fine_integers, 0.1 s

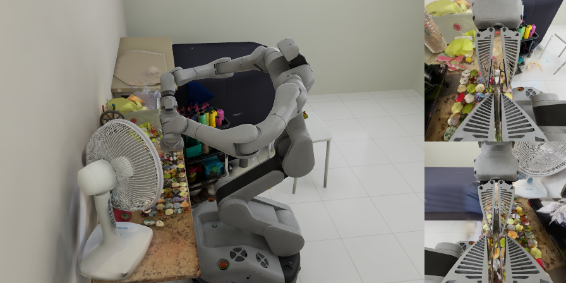R 364 -37 143, -1 79 -62, 100 1 0, 35. L 365 5 136, 1 -65 -76, -100 -1 0, 11. Base. Camera 364 1553 1238, -10 -82 -56, -99 12 0
36412,-3673,14331,-16731,-16820,-8144,3455,36453,495,13579,18234,-18060,6673,1059,0,0,0

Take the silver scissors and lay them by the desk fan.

36516,-5850,16174,-16839,-16734,-8314,3578,36419,1149,13539,18313,-18014,6698,464,-1,-1,-6
